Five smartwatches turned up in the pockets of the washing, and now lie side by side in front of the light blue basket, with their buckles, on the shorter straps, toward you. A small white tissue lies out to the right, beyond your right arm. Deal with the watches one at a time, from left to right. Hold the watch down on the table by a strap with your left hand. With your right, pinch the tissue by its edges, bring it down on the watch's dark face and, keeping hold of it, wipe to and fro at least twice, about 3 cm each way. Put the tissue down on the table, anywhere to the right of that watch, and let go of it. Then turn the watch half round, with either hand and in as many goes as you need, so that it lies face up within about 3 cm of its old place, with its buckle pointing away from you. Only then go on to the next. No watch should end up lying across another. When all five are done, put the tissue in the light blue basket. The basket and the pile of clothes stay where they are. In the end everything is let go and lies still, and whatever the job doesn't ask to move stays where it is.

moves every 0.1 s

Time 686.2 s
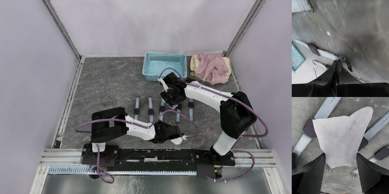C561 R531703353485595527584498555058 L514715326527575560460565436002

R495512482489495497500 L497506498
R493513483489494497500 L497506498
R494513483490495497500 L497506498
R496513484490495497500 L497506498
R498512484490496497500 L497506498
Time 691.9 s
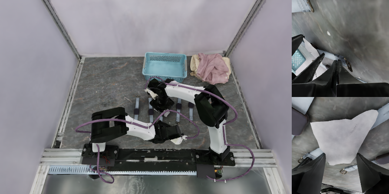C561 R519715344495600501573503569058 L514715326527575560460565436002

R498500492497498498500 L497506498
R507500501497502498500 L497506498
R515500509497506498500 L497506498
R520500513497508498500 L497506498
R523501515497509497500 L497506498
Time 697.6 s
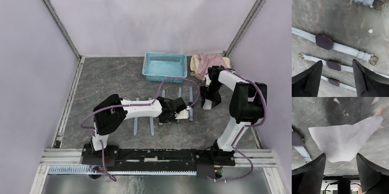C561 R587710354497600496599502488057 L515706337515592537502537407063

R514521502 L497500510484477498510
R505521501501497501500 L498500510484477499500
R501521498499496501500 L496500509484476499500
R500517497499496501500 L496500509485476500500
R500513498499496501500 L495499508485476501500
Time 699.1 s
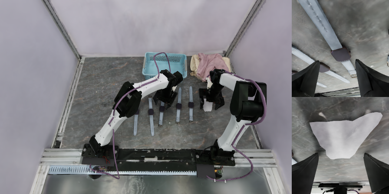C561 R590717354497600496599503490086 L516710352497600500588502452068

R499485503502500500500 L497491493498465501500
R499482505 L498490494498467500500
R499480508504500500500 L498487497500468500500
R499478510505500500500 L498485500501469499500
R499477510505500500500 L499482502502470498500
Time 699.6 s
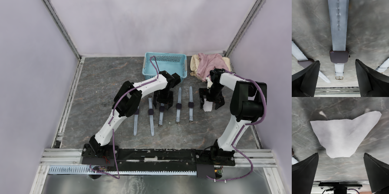C561 R590716354497600496599503490086 L516713350495600495599504486068

R499478508505500500500 L500480503503478498500
R498479507505500500500 L500479503503486497500
R498481506504500500500 L500480503503492497500
R498482506504501500500 L499481502503495498500
R499482506504501500500 L499481503503497498500
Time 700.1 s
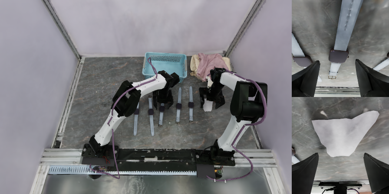C561 R590715355497600497599503490086 L517713350496600495600504500068

R499482506504501500500 L498482503503498498500
R499484506504501500500 L498483502502498498500
R499490503 L498488501
R499496500 L497496499
R499501499 L497503497
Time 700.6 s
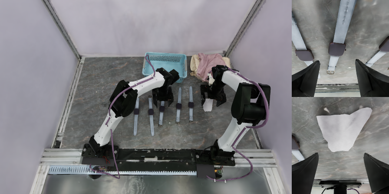C561 R590710356497600501600503490086 L517707352500600498600500503068

R499502499 L498504497
R499502500 L499504498
R499502501 L499504498
R499502501 L500503499
R500502500 L500503499
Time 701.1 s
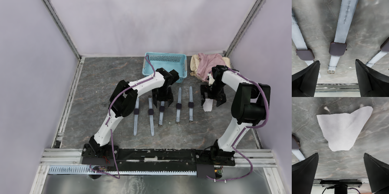C561 R590710356497600501599503490086 L517707351499600497600501503068

R500502500 L500503499
R500502500 L500503500
R500502501 L500503500
R500502500 L500503500
R500502500 L500503500
R500502501 L500503500
R500502500 L500503500
R500502500 L500503500
R500502500 L501512499500502501500
R500502500 L502522498
R500502500 L501525498
L502525500
L503517503
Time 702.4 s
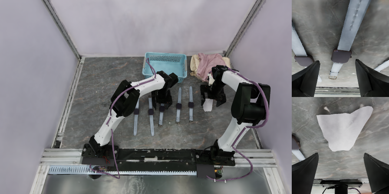C561 R590710356497600501599503489086 L516713350496600495600504503068

L505512504502502498500
L504508503502502499500
L504506502502502499500
L503505501
L502504501
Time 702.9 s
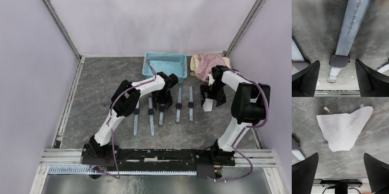C561 R590710356497600501599503489086 L516715351497600496600503503068

L501504501
L501504501
L501503501501502500493
L501501501501502500493
L501501501501501500486
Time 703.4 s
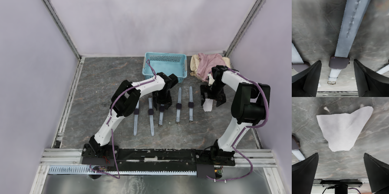C561 R590710356497600501599503489086 L517716351498600496600502502060

L501501500501501500486
L500501500500500500486
L499501500500500501486
L499501499500500501486
L499501500500500501486
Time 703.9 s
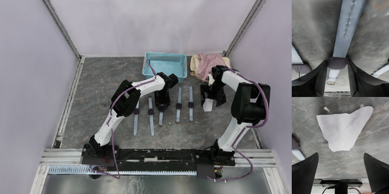C561 R590710356497600501599503489086 L517716351499600497600502501039

L499501500500500501486
L499501500500500501493
L499501500500500501493
L499493499500500501493
L499486499
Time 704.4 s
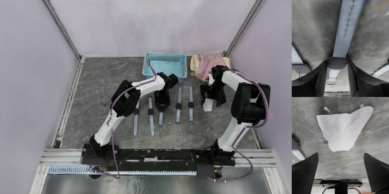C561 R590710356497600501599503489086 L517716351498600497600502501039

L499469497
L500453496
L502440495
L501432493
L499445493
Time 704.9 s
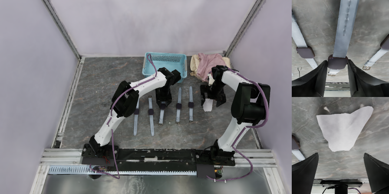C561 R590710356497600500599503489086 L518704351497600497600503500039

L497459493
L495473494
L497476496501498498490
L500476499502498496490
L501476500502498496490
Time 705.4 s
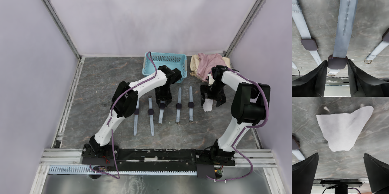C561 R590710356497600500599503489086 L517701349494600495600506499039

L501477500502498496490
L502480501502498496490
L503487501502499496490
L503495501
L502502501
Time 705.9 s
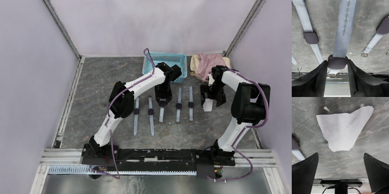C561 R590710356497600500599503489086 L517694349498600498600502501039

L501505500
L500506499
L500505499
L500505500
L500505500
L499505500
L500505500
L499505500
L500504500
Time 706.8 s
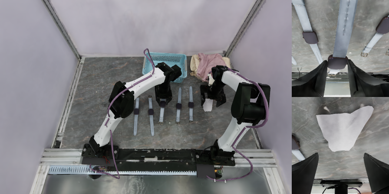C561 R590710356497600500599503489086 L517695349498600498600502501039

L500504500
L500503499
L500503500
L499503500499523501490
L499503500500547502490
L500502500500568502490
L500500499501580502490
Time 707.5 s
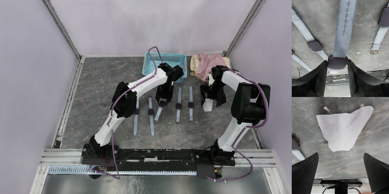C561 R590710356497600500599503489086 L517697350498600499593502464039

L498497496501586502490
L496495497501588502490
L496495500501589502490
L497496503501589502490
L498496503501589502490
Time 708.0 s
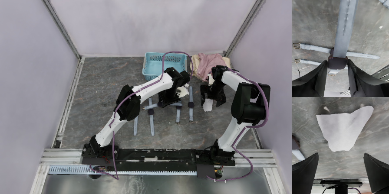C561 R590710356497600500599503489086 L515698348495600500519501402039

L498494503501590501490
L502487505502590498490
L506479507503590495490
L509477508503590493490
L510479507503590494490
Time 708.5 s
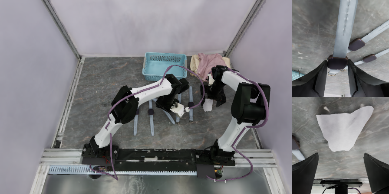C561 R590710356497600500599503489086 L511700349495600500426496433039

L510498504503573495490
L511514501503556496490
L511527499503542496490
L513531498503535496490
L514522501503524495490
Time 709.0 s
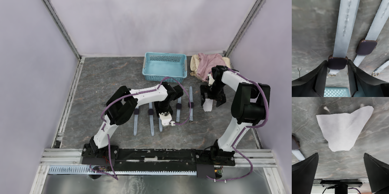C561 R590710356497600500599503489086 L511711348496600499401496486039

L515513503504516494490
L514506505504509494490
L510506503503506496490
L507503501502504498490
L505502500501503499490
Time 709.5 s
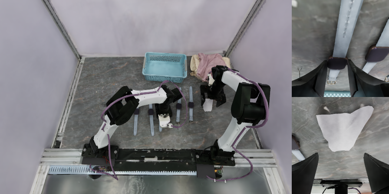C561 R590710356497600500599503489086 L514715349501600502400501494039

L503501499
L501501498
L501501497
L501501497
L500501497500503501520
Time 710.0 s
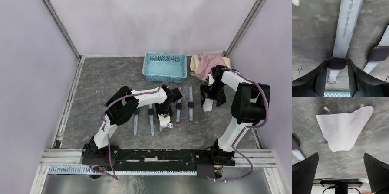C561 R590710356497600500599503489086 L514715350501600502400502495040

L500501497500502501520
L500501498500502501517
hold
hold
hold
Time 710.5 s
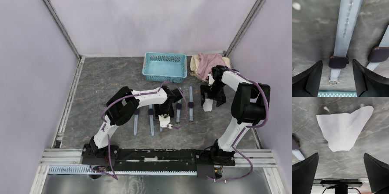C561 R590710356497600500599503489086 L515715349501600502400501497057

hold
L499488501501497499500
L499475501503495498500
L503469499506489495500
L506462497510483492500
L514461494513478488500
L519466491514475486500
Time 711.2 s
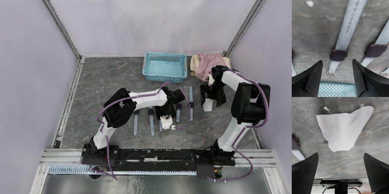C561 R590710356497600500599503489086 L516709346504599510401505487057

L523477491514473485500
L524485492514472484500
L524488493514472482493
L526487494514471480493
L528484495514472478486
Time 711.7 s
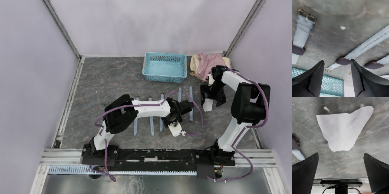C561 R590710356497600500599503489086 L523710339510596526409519464050

L531482496514472476486
L530484495513472475486
L529485495512472474486
L522487500509478479486
L521488501508480480486
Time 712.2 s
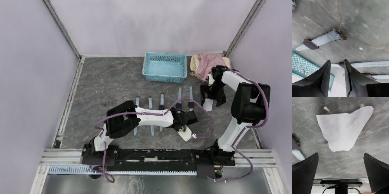C561 R590710356497600500599503489086 L531709333521589541425542448024

L519490501507481481486
L518493500507482482487
L515495499505486486489
L514497500505488487494
L512498502504489488500
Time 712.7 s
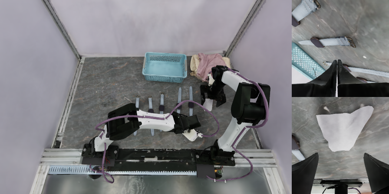C561 R590710356497600500599503489086 L535708331526583549439554442003

L513498501505489488500
L513498499504489488500
L513499499504489488500
L512498500504490488500
L510496503503491490500
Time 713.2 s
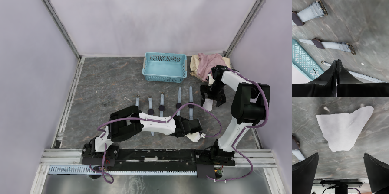C561 R590710356497600500599503489086 L538708329529579554448560439002

L508496504503493492500
L506496505502494493500
L506496504502495494500
L507496504502496494500
L507496504502496494500
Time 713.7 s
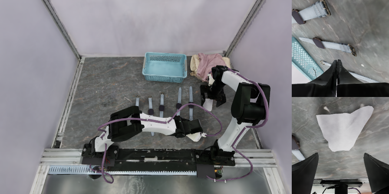C561 R590710356497600500599503489086 L539708330529578556452562438002

L506496503502497495500
L505497502501498496500
L503497501
L502498500
hold
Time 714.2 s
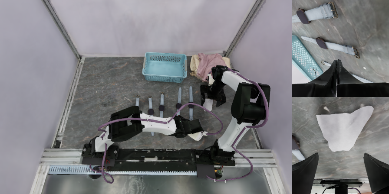C561 R590710356497600500599503489086 L540708330531576557456565438002

hold
hold
R500502501495501500500 L500509501
R500505502491502501500 L501518501
R500506504487503501500 L501522501
R500503503486505502500 L498523501
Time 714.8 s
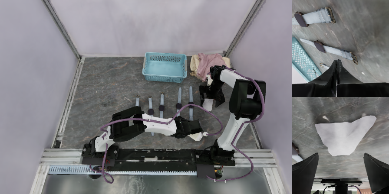C561 R590714357496600493599503489086 L541711331531576557456565438002

R500501500489504501500 L497518501
R499501497493504501500 L498511501
R499503495496503500500 L497512500499501501500
R499504497498502500500 L495516498498501503500
R499505498 L493515498498501503500
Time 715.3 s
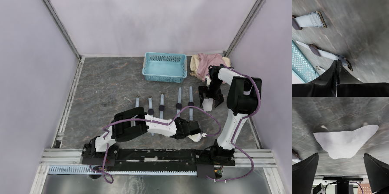C561 R590716357495599486599503487086 L541715331531576558456565438002

R499507498 L494513498498501503500
R499508498 L494511498498501503500
R499508498 L494511498497501503500
R500507498498502500500 L494511498497501503500
R500506498 L494511498497501503500
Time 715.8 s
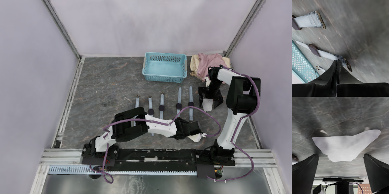C561 R590718357495599486599503487086 L541715331531575558456565438002

R500506498 L494511498498501503500
R500506498 L495510498498501503500
R499506498498502500495 L495510497498501503505
R500506498498502500495 L495509497497502503505
R500506498498501500490 L495509497497502503505
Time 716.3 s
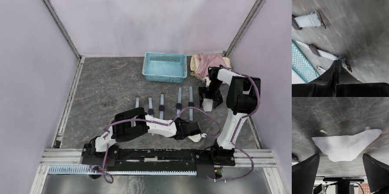C561 R590718357495599485599503486081 L541715330531575559457566439001

R500505499499501500490 L495509497497501503505
R500505499499501500490 L495509497497501503505
R500505499499500500490 L495509497497501503505
R500505500499500500490 L495509497497501503500
R500505500500500500490 L495509497497501503500
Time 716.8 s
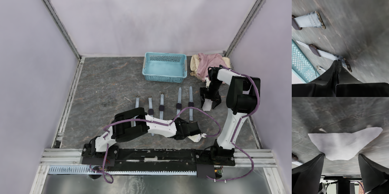C561 R590718356494598483599503485063 L541715331531575559456566439002

R500505501500500500490 L495509497497501503500
R501505502501500500490 L495509497497501503500
R501505502501500500490 L495509497497501503500
R501505503501500500495 L495509497497501503500
R501505502501500500495 L495509497497501503500
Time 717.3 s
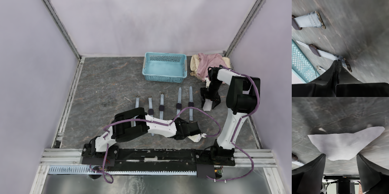C561 R590718355494598483599503485058 L541715331531575559456566439002

R501504502508500499495 L495509497497501503500
R501504502515500498505 L495509497497501503500
R500503502522500497500 L495509497497501503500
R501503507526500497500 L495509497497501503500
R501502507526500496500 L495509497497501503500
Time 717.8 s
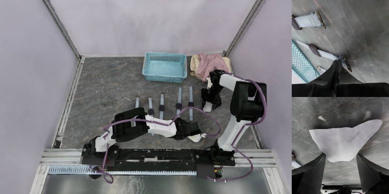C561 R590718354497600501599504485058 L541715331531575559456566439002

R501502508526499496500 L495509497497501503500
R501502506526499496500 L495509497497501503500
R501502506526499495500 L495509497497501503500
R502502506525500495500 L495509497497501503500
R502502506525500495500 L495509497497501503500
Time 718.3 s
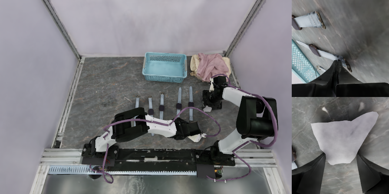C561 R590716354500595532599505486058 L541715331531575559456566439002

R502502506525500495500 L495509497497501503500
R502502506525499495500 L495509497497501503500
R502502506521499495500 L495509497497501503500
R502502506516500496500 L495509497497501503500
R502500506510500497500 L495509497497501503500
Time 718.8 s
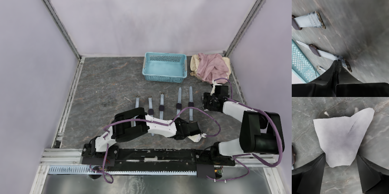C561 R590715356505582557599503486058 L541715331531575559456566439002

R500497502505499498500 L495509497497501503500
R499495498 L495509497497501503500
R498492498 L495509497497501503500
R498489498502499499500 L495509497497501503500
R498489499 L495509497497501503500
R498489498 L495509497497501503500
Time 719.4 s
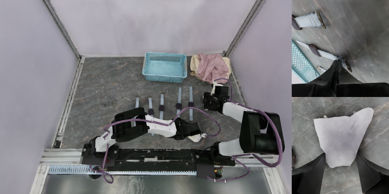C561 R591715356506581558599503486058 L541715331531575559456566439002

R498489499 L495509497497501503500
R498489500 L495509497497501503500
R498489500 L495509497497501503500
R498489500 L495509497497501503500
R498489502503499499500 L495509497497501503500
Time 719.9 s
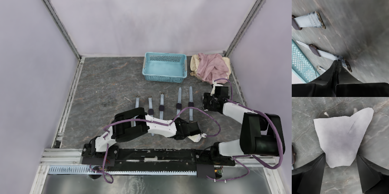C561 R590714355506581558599503486058 L541715331531575559456566439002

R500491504503499499500 L495509497497501503500
R501495503 L495509497497501503500
R501498503 L495509497497501503500
R501498503 L495509497497501503500
R501498503 L495509497497501503500
R501498503 L495509497497501503500
R501498503 L495509497497501503500
R501498503 L495509497497501503500
R501498503 L495509497497501503500
R501498503 L495509497497501503500
R501498502 L495509497497501503500
R501498503 L495509497497501503500
R500484501 L495509497497501503500
R500470500 L495509497497501503500
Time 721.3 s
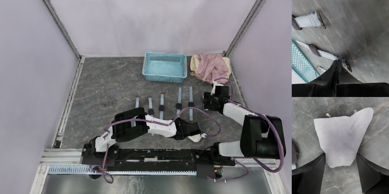C561 R590711356506580559599502487058 L541715331531575559456566439002

R488467499496496499500 L495509497497501503500
R475472496490491498500 L495509497497501503500
R464488489483487497500 L495509497497501503500
R460501481479485496500 L495509497497501503500
R463509477477486496500 L495509497497501503500
